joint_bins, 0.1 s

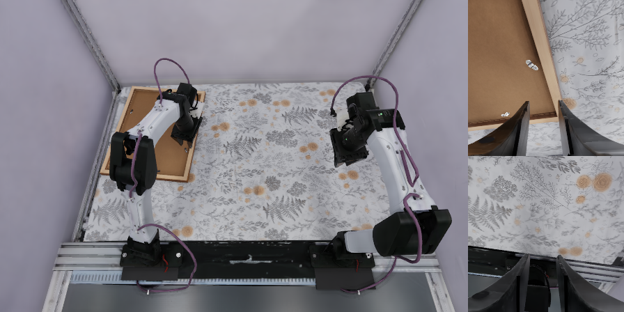R joints 2 79 80 -76 -2 -7, 245 -291 204, 25 5 -97, 19 -98 0, 30. L joints -14 116 95 -58 -1 5, 389 215 84, 19 -2 -98, -32 -95 -4, 30. Camera -158 19 959, 49 2 -87, 1 -100 -2

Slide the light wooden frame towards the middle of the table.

128 128 128 128 128 128 88 128 128 126 130 127 128 88
